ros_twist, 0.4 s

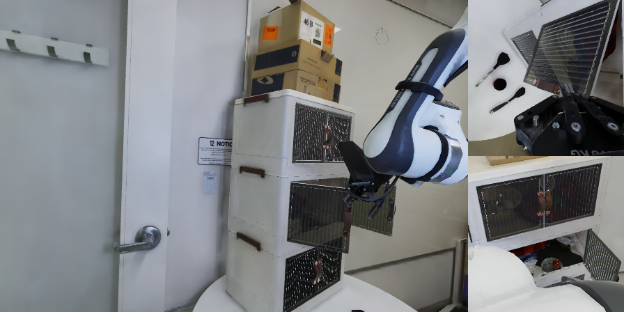R 509 -109 487, 61 -24 -75, 63 -42 65, 0. Camera 152 570 628, 82 -57 -4, -57 -82 5

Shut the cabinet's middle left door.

twist: {linear: {x: 0.076, y: -0.075, z: 0.000}, angular: {x: -0.02, y: -0.03, z: -0.07}}
gripper: {position: 0.000}
